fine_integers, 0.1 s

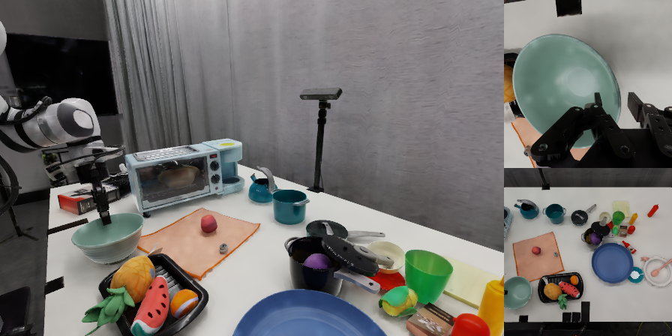R 392 276 79, -1 -33 -94, 1 94 -33, 40. Camera 352 -493 408, 57 77 -29, 79 -61 -5
39187,27602,7884,-147,-30883,5224,4023

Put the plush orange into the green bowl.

38985,27554,7982,-111,-30894,5216,3992
